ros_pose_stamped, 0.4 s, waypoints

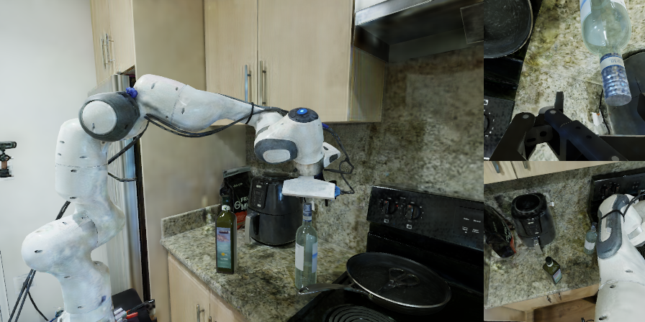R 622 -286 321, 52 24 -82, -44 90 -1, 75. Camera -33 -740 562, 61 78 -13, 79 -62 -1
pose: {position: {x: 0.6216, y: -0.2858, z: 0.3205}, orientation: {x: -0.216, y: 0.929, z: 0.063, w: 0.292}}
gripper: {position: 0.0751}

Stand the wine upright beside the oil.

pose: {position: {x: 0.6083, y: -0.2627, z: 0.3052}, orientation: {x: -0.221, y: 0.928, z: 0.072, w: 0.290}}
gripper: {position: 0.0745}
